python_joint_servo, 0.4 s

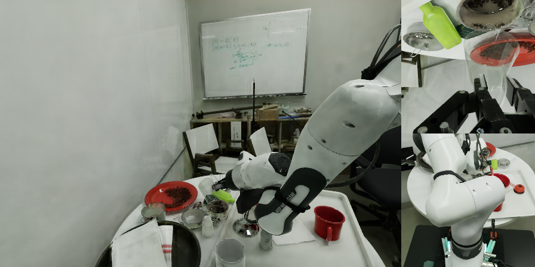R joints 31 63 -33 -104 20 207 27, 781 -46 144, 77 -31 -56, 37 93 -1, 24. Camera 430 563 563, 54 -80 -27, -83 -55 -6
arm.servo_j([0.548, 1.105, -0.583, -1.809, 0.341, 3.606, 0.476])
arm.gripper.move(0.024)

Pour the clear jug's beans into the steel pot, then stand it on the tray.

arm.servo_j([0.554, 1.092, -0.588, -1.845, 0.338, 3.653, 0.487])
arm.gripper.move(0.000)
